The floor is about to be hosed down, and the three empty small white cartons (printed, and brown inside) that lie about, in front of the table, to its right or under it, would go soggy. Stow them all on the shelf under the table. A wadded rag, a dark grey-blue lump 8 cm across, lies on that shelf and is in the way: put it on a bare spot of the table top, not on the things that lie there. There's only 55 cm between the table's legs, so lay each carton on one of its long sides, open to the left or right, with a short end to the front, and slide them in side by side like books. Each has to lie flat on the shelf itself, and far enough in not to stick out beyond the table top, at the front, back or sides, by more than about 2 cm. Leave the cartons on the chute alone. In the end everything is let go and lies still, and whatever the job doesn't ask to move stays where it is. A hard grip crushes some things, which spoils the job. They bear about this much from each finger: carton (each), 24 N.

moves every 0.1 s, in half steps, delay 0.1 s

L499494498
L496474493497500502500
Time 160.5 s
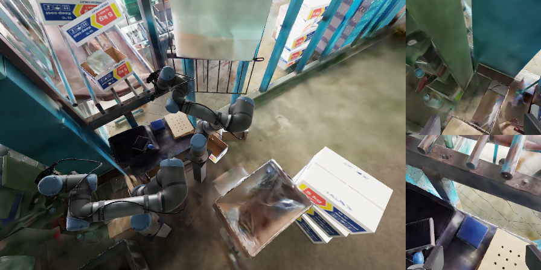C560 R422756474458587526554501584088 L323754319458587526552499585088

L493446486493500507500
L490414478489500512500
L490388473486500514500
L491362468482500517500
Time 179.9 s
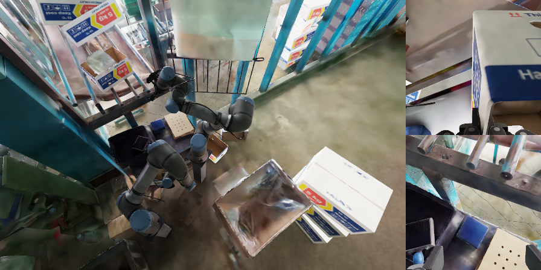C560 R422756474458587526554501584088 L429915393488584553401494488007

L502500506501478502500
L498502504500476500500
L494502502500474500500
L493502500500472500500
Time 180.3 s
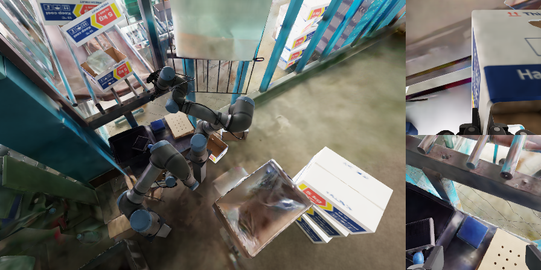C560 R422756474458587526554501584088 L429915394481584551404493474007

L494502499500478500500
L494502499500480500500
L494502499500486500500
L494502499500488500500
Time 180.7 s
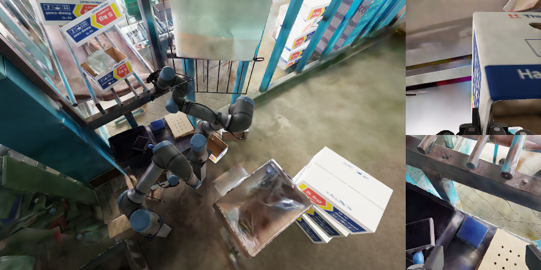C560 R422756474458587526554501584088 L428916394474584548408494461007

L494504499500492500500
L494504499500490500500
L494504499499490503500
L496504498500490500500
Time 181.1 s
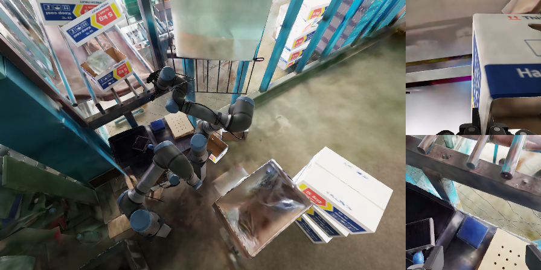C560 R422756474458587526554501584088 L427916394471584546411494455007

L495504496500490500500
L495504496500492500500
L496504498
hold
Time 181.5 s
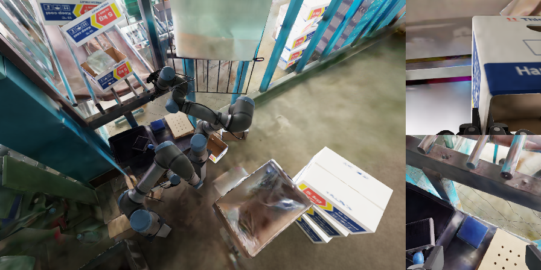C560 R422756474458587526554501584088 L426916393468584544414493450007

hold
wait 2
L500506500502502496500
L502514503505506489500
L502518503506508487500
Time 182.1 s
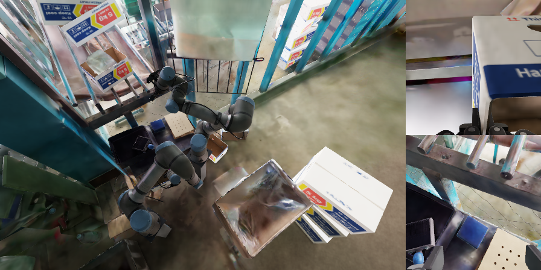C560 R422756474458587526554501584088 L426917393469584545413495450007

L502510503504506492500
hold
hold
hold
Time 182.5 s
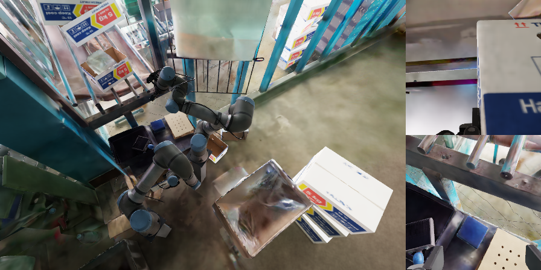C560 R422756474458587526554501584088 L426919394474584548412500453007

hold
L500498500502500496500
L500498500504500492500
L500484500507500486500
L500472500509500482500
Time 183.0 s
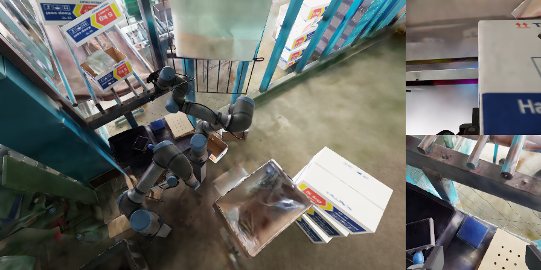C560 R422756474458587526554501584088 L426919393477584549412503453007

L505454504512498475500
L510446508514498474500
L516442513516498470500
L518444512516498470500
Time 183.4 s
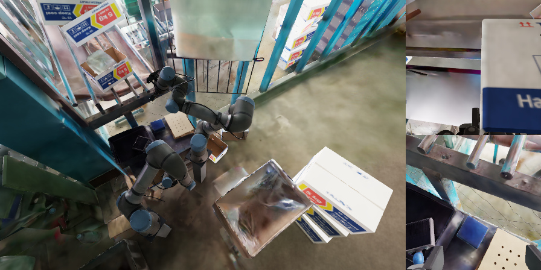C560 R422756474458587526554501584088 L427911394489582556414520453007

L515448512516498470500
L514450510516498473500
L511452509516498473500
L512454507514498471500
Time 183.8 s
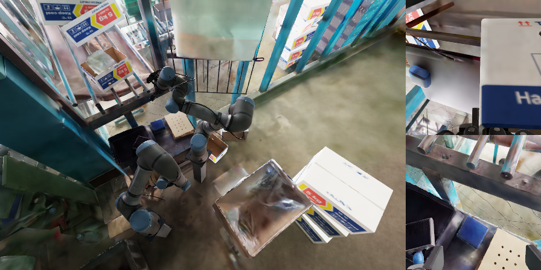C560 R422756474458587526554501584088 L430902396502577564420539455007

L508456504516498470500
L505458504516498470500
L501462502517498472500
L500464500516498473500
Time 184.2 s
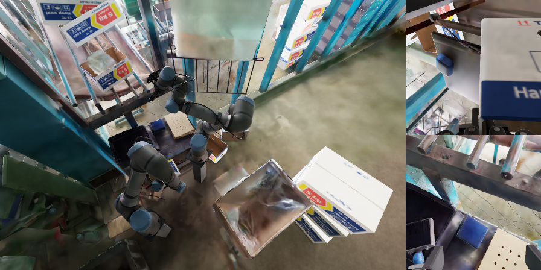C560 R422756474458587526554501584088 L431894397515569571429558459007

L491474494515500476500
L482480491512500478500
L474486486511500481500
L482492491505500489500
